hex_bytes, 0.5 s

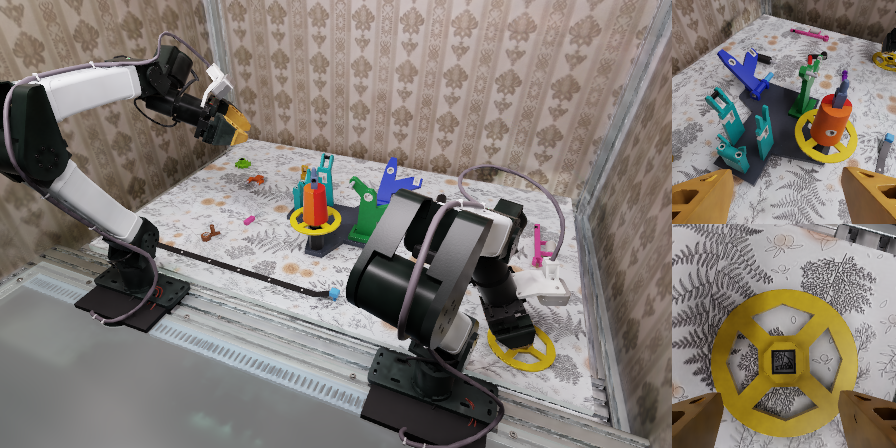R 313 546 466, 50 87 -3, -8 2 -100, 64. L -197 324 801, 90 43 7, 10 -4 -99, 60. Camera 598, 0 58 82, 100 0 0

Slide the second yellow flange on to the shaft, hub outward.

8027F888B7FB7FF7F351F80080080080080080058E
